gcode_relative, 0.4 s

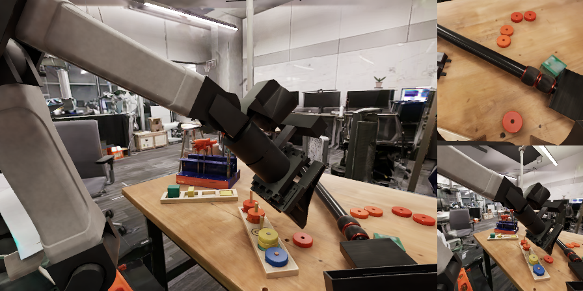R 321 -114 62, 68 -22 -70, -31 -95 0, 58. Camera -11 -314 276, 63 75 -21, 76 -64 -3

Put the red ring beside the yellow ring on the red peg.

G91 G1 X4.2 Y-1.6 Z-10.1 A-0.1 B-0.1 C-0.1 S57.7
